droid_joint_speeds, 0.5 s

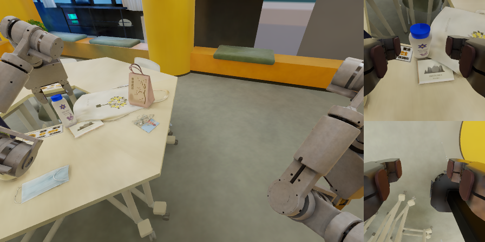R joints 154 -108 -63 -99 120 -142 -144, 360 -441 63, 1 0 -100, -100 -1 -1, 101. L joints -156 -79 117 -65 -3 99 -50, 825 636 229, 50 37 -78, 60 -80 0, 101. Torso joints 193. Base. Camera 60 0 677, 78 1 -63, 0 -100 -1

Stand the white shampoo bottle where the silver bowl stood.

[0.00, 0.00, 0.00, 0.00, 0.00, 0.00, 0.00, 0.00, 0.03, 0.01, 0.00, 0.10, 0.01, -0.08, 0.00, 0.01, 0.000, 0.000, 0.000, 0.002]
